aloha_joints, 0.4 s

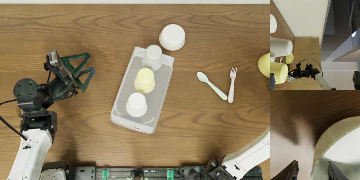R joints -44 127 97 -57 8 -25, 291 -578 38, -6 -13 -99, -35 -93 15, 35. L joints 6 63 28 35 54 -91, 322 146 280, 67 -74 -1, 2 0 100, 92. Camera 35 16 889, 32 -1 -95, 0 -100 1
[0.100, 1.094, 0.490, 0.615, 0.949, -1.581, 0.99, -0.776, 2.215, 1.697, -0.990, 0.138, -0.439, 0.38]

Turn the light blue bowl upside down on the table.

[0.100, 1.094, 0.490, 0.615, 0.949, -1.581, 1.00, -0.775, 2.229, 1.705, -0.993, 0.144, -0.448, 0.23]
